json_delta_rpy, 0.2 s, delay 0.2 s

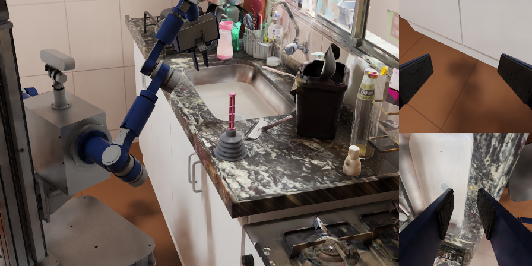R 474 -268 169, 26 6 -96, -91 35 -23, 29. L 567 390 -583, 73 2 -68, 2 -100 -2, 86. Base. Camera -841 -1642 903, 61 64 -47, 72 -69 0

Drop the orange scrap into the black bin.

{"right": {"grip": 0.33}, "base": {"forward": 0.4, "left": 0.2, "turn_left": 0.1}}
